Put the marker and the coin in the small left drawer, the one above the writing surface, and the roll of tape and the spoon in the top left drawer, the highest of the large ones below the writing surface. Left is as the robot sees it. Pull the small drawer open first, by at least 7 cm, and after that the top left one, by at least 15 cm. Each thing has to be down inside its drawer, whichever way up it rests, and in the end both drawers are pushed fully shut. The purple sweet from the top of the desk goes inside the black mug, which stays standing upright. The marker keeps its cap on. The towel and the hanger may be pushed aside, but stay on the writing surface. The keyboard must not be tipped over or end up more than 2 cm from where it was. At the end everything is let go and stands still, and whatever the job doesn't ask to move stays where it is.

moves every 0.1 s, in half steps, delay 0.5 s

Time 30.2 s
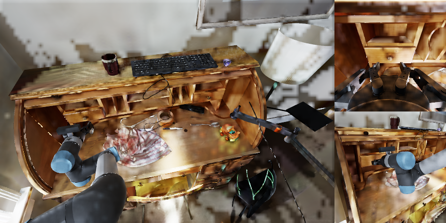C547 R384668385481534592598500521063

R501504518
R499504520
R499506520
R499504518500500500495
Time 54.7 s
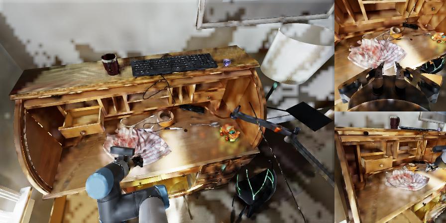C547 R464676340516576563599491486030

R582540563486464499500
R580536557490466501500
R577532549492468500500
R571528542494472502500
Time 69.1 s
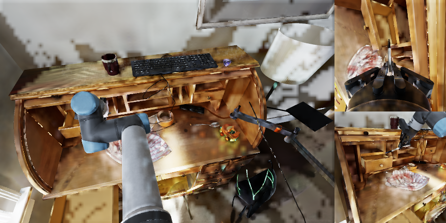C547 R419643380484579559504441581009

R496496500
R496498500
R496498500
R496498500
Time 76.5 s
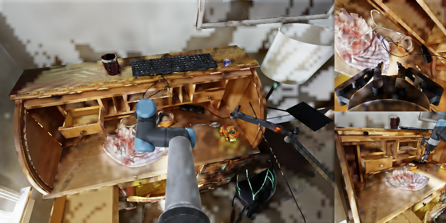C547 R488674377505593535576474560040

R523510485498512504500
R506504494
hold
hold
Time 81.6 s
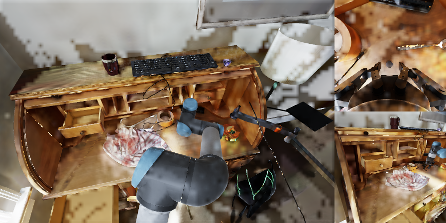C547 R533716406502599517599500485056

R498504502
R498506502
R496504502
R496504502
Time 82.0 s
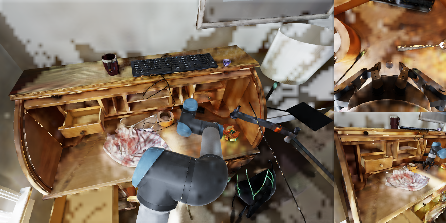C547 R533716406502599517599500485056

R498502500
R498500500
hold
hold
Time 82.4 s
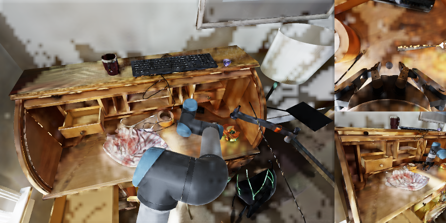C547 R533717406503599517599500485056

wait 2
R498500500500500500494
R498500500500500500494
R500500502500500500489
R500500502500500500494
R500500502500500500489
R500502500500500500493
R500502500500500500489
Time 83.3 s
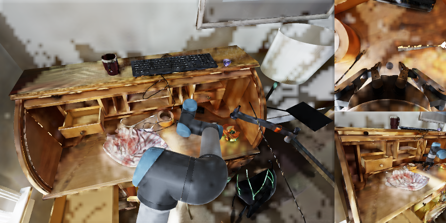C547 R533717407503598517599500485053

R500502500500500500494
R500500500500500500489
R500500500500500500494
R500502500500500500495
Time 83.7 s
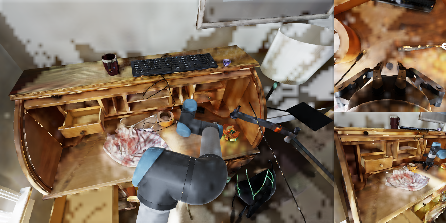C547 R533717407503598517599500485041

R500500498
hold
hold
hold
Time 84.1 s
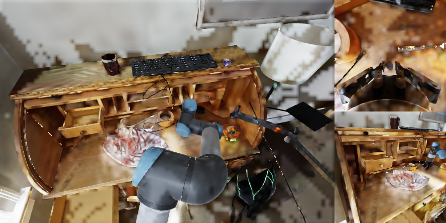C547 R533717407503598518599500485030

hold
hold
R500500500500500500473
R500502500500500500473
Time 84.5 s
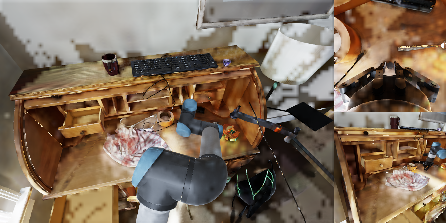C547 R532717407503598517599500485027

R500502500500500500475
R500502500500500500478
hold
hold
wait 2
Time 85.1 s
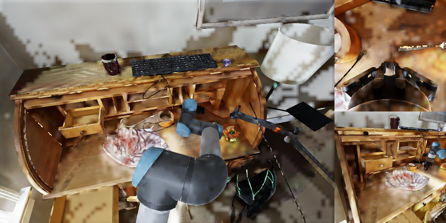C547 R532717407503598518599500485022

R500492500
R500484500
R500474494
R499466488
R499464484
R499466482
R501466480
R501464478
R501470482
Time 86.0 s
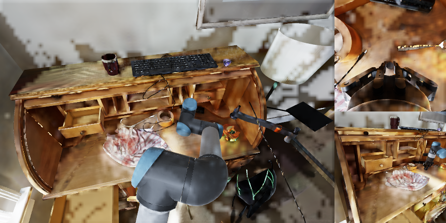C547 R532715406502599517599500485022

R501478490
R504486498
R504486502
R504488502
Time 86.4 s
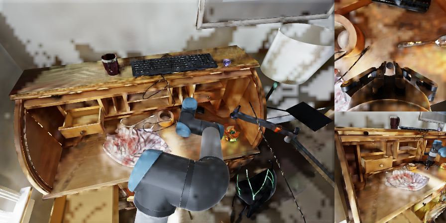C547 R531711402502599517599500485022

R504488502
R504488502
R504490502
R502494502
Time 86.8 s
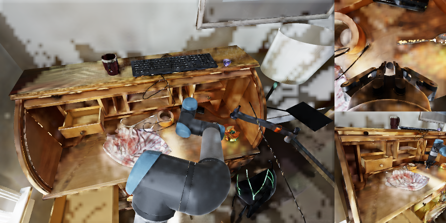C547 R531709400502599517599500485022

R502496500
hold
hold
hold
hold
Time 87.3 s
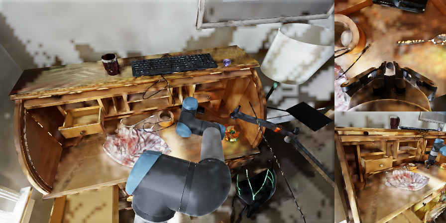C547 R532708401503598517599500485022

R498484492
R496444470504498500490
R490390438506496498490
R484348403510492495490
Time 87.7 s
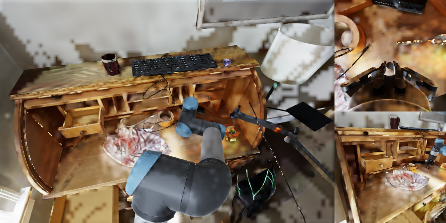C547 R532708401503598517599500485022

R476328375510492493490
R471332353512490493490
R467352346512492495490
R465382354510492495490
R469418380508494496490
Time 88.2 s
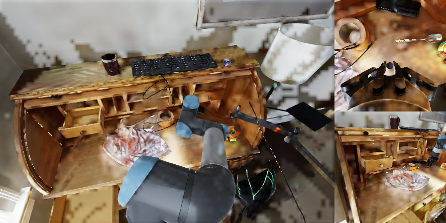C547 R531695394503598520599500487022

R479454421504496496490
R492484464
R497500490
R500506498
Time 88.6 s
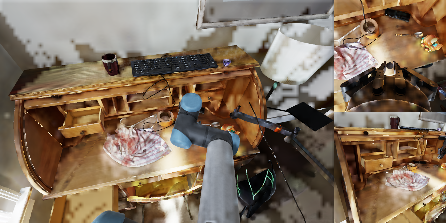C547 R525666368505596528600497493022

R500504498
R500504500
R500504500
hold
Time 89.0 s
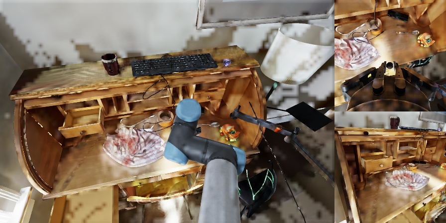C547 R522657355507595531600495495022

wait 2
R489500511502498500490
R452496539506496498490
R399488578512492495490
R336480610518488493490
R277476626524484495490
R221476621528482496490
R304486574518488499490
R279488558520488503490
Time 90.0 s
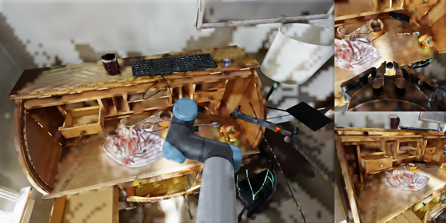C547 R517657359507594532600494496022

R234488542524486507490
R264490532522486507490
R268492506521486509490
R255492485521486511490
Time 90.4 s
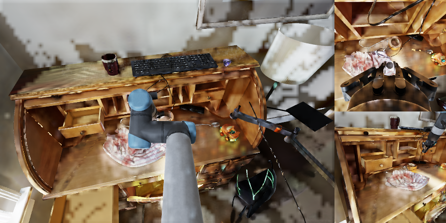C547 R477653380506589546599491504022

R283494483517488509490
R320496469513492509490
R346498465511492511490
R345498463511492511490
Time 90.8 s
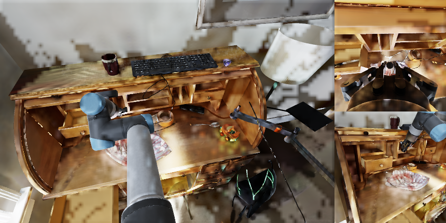C547 R436651386500582558599493511022

R433500482504496506490
R482500495
hold
hold
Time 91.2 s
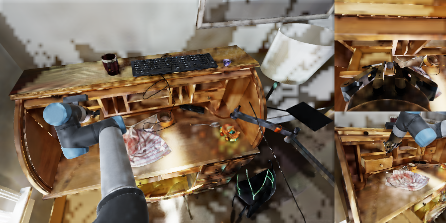C547 R399650383491575565598497517022

hold
R496510508
R495518516
R495526520
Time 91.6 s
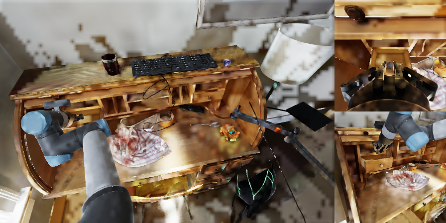C547 R385650379486573567598500520022

R499516514
R499516514
R497518518
R497526524
R499516518
R499516516
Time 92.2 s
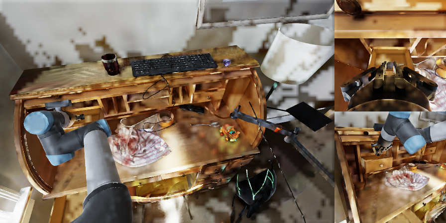C547 R384653382486573567598500520022

R499518518
R497526524
R501516518
R499516516
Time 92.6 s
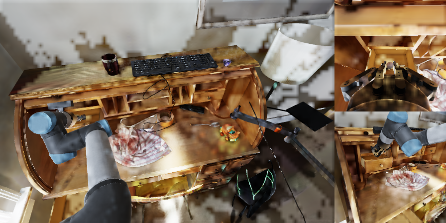C547 R383656384486573567598500520022

R499518518
R497526522
R501518516
R501514516
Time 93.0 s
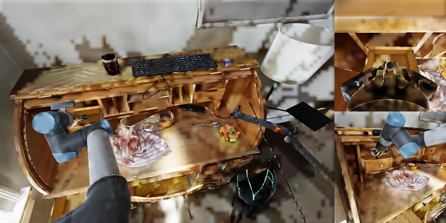C547 R383660387486573567598500520022

R501512516
R499518520
R499518518
R499516516
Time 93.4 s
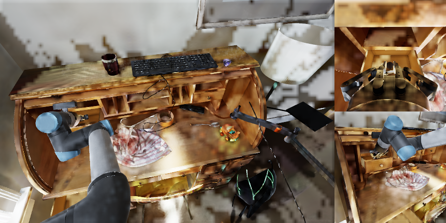C547 R382663390486573567598500520022

R501512514
R501508510
R502504508
R502502506
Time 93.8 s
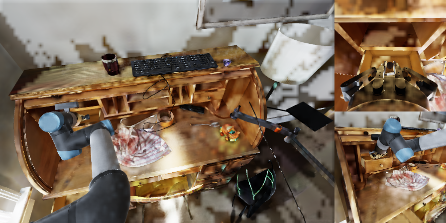C547 R382666393486573567598500520022

R502502506
R502502504500500500514
R502502502500500500510
R502500502500500500510
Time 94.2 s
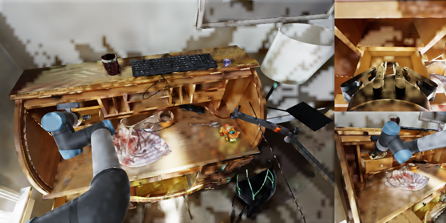C547 R381668394486573567598500520022

hold
hold
hold
R504492492
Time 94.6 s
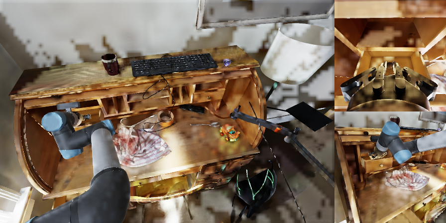C547 R381668395486573567598500520028

R505484484
R505474478
R503474480
R503472478
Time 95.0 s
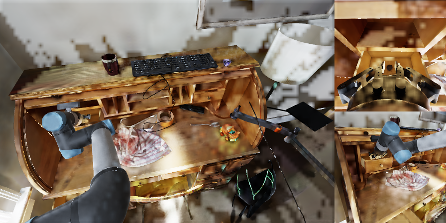C547 R381668395486573567598500520032

R503472476
R502468472
R501470476
R503470476
R502472474
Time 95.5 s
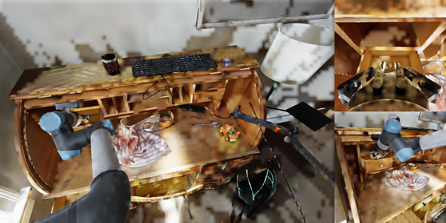C547 R382665392486573567598500520032

R504470470
R502474474
R503476476
R501482476
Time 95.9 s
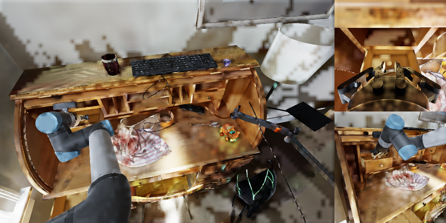C547 R383662388486573567598500520032

R503482476
R501484478
R501484480
R501484480
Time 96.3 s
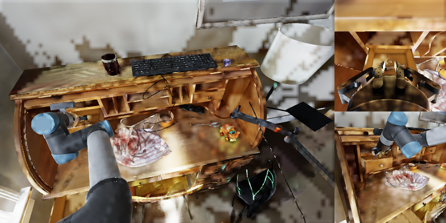C547 R384658384486573567598500520032

R501486484
R501486486
R499486486
R499484486
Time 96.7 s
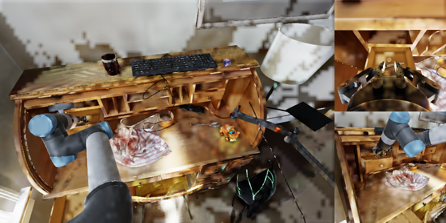C547 R385657381486573567598500520032

R499486486
R499488488
R499488488
R499486490
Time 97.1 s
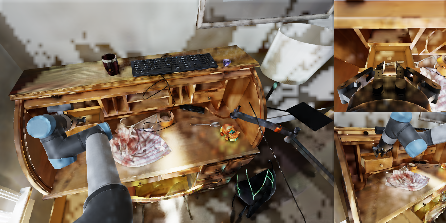C547 R385656379486573567598500520032

R499488488
R499488490
R499490490
R499488490
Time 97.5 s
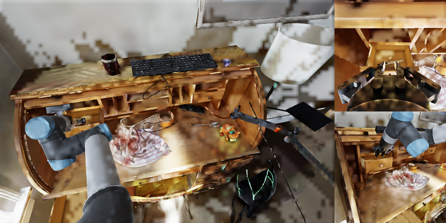C547 R385655378486573567598500520032

R499490490
R499488490
R499488490
R499488490
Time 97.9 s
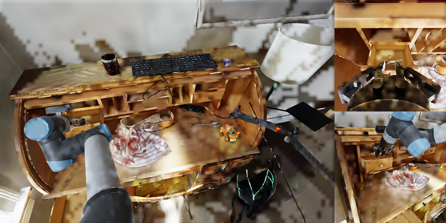C547 R386655376486573567598500520032

R499488490
R499488490
R499488490
R500490492
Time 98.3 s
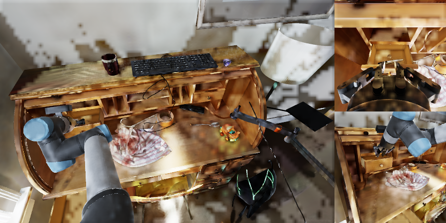C547 R386654376486573567598500520032

R498492494
R498490496
R498490496
R500494498
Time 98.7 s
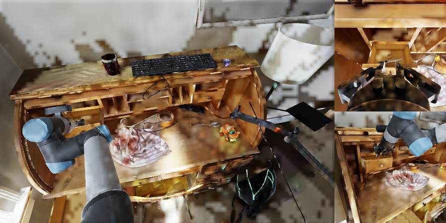C547 R386654375486573567598500520032

hold
hold
hold
R501502488506500500500
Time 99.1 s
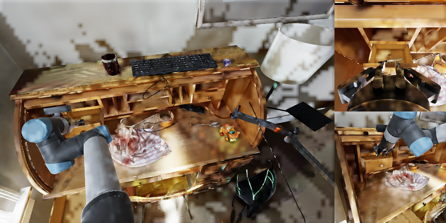C547 R386653374486573567598500520032

R505506478510500501500
R506510470512500501500
R507508476510500503500
R505516480508500502500
R505522486508500502500
R503528486508500502500
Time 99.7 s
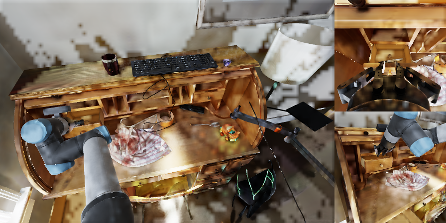C547 R386653373486572568598500520032

R503526490
R500532496
R498536504
R498542508
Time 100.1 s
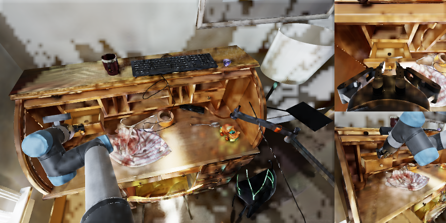C547 R387655368485567573598500520032

R498536508
R497528516
R496520526
R496516534
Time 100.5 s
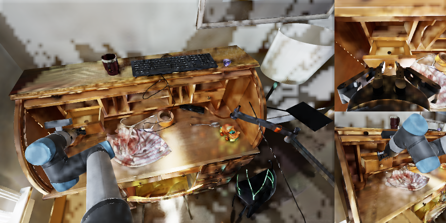C547 R388659367484564575598501520032

R496516530
R496514530
R496512532
R496510536
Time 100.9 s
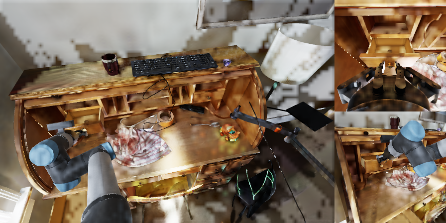C547 R387663369484564575598501520032

R496510532
R496510532
R496510534
R496510538
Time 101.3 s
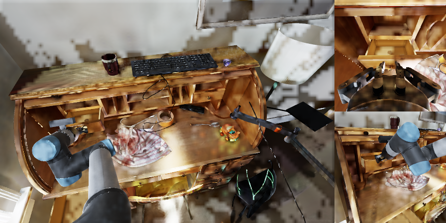C547 R386664374484564575598501520032

R498510534
R498510532
R496510534
R496510536
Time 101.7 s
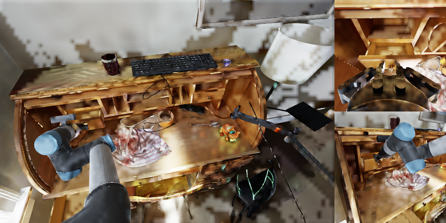C547 R385664379484564575598501520032

R498512532
R498512532
R496512534
R496510538
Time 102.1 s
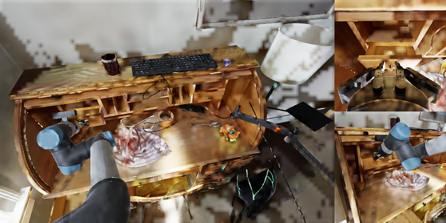C547 R384664384484564575598501520032

R498510532
R498510526
R499512522
R501512518
